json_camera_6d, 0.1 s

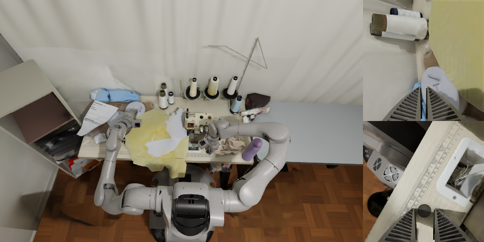R 188 207 1413, -3 53 85, -48 -75 45, 32. L -322 -70 1444, 13 -42 90, -12 89 43, 8. Camera 1324, 2 -52 -85
{"right": {"position": [0.188, 0.207, 1.413], "rotation": [-0.879, 0.393, -0.269, -0.475, -0.754, 0.453], "gripper": 0.032}, "left": {"position": [-0.322, -0.070, 1.444], "rotation": [0.985, 0.162, -0.067, -0.118, 0.895, 0.431], "gripper": 0.008}}

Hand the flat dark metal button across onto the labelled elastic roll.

{"right": {"position": [0.191, 0.207, 1.416], "rotation": [-0.881, 0.395, -0.260, -0.473, -0.756, 0.452], "gripper": 0.033}, "left": {"position": [-0.322, -0.070, 1.444], "rotation": [0.985, 0.161, -0.068, -0.117, 0.895, 0.430], "gripper": 0.009}}
